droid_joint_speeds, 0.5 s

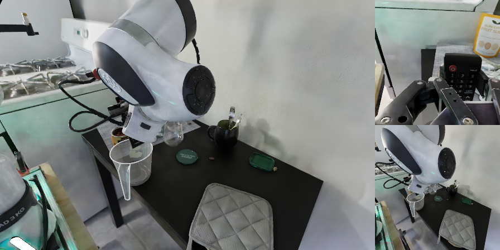R joints -30 -15 -5 -155 51 94 31, 325 25 271, 9 90 -42, 100 -8 6, 43. Camera 102 -438 513, 61 58 -53, 70 -71 3

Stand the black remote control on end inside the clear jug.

[0.01, -0.01, 0.02, -0.07, 0.10, -0.02, 0.01, 0.97]
